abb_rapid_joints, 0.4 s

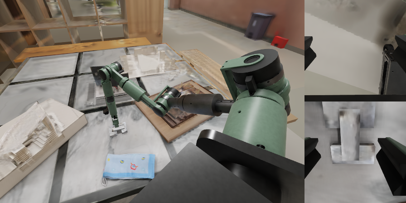R joints 149 -82 -89 -54 15 111 -52, 676 -293 85, 0 -1 -100, 90 -43 0, 59. L joints 49 82 -88 -109 -32 143 -37, 496 440 173, 0 -1 -100, -2 -100 1, 75. Torso joints 367. Base. Head -44 40. Camera 87 -40 757, 55 -53 -65, -69 -72 0
T_ROB_R: MoveAbsJ [149.3,-81.6,-89.2,-53.6,14.7,111.4,-52.1], vmax, fine, tool0;
T_ROB_R: g_MoveTo 58.8;
T_ROB_L: MoveAbsJ [49.4,82.3,-87.9,-109.1,-32.1,143.4,-36.9], vmax, fine, tool0;
T_ROB_L: g_MoveTo 75.4;
Set_torso [367.0];
Set_base [0.0,0.0,0.0];
Set_head [-43.6,40.4];

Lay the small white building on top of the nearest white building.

T_ROB_R: MoveAbsJ [148.5,-78.8,-86.1,-52.8,14.4,111.4,-50.4], vmax, fine, tool0;
T_ROB_R: g_MoveTo 60.2;
Set_head [-43.5,40.4];
